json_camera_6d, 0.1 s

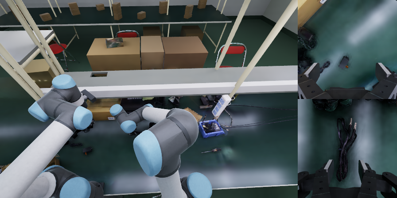R -108 242 1009, 32 62 72, 4 75 -66, 39. L -353 115 765, 0 65 76, 78 48 -41, 85. Camera 967, 0 -66 -75
{"right": {"position": [-0.108, 0.242, 1.009], "rotation": [0.947, -0.242, -0.213, 0.042, 0.747, -0.663], "gripper": 0.039}, "left": {"position": [-0.353, 0.115, 0.765], "rotation": [0.631, -0.588, 0.506, 0.776, 0.480, -0.410], "gripper": 0.085}}

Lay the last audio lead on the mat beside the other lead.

{"right": {"position": [-0.108, 0.233, 0.995], "rotation": [0.948, -0.238, -0.211, 0.042, 0.751, -0.659], "gripper": 0.039}, "left": {"position": [-0.353, 0.115, 0.765], "rotation": [0.631, -0.588, 0.506, 0.776, 0.480, -0.410], "gripper": 0.085}}
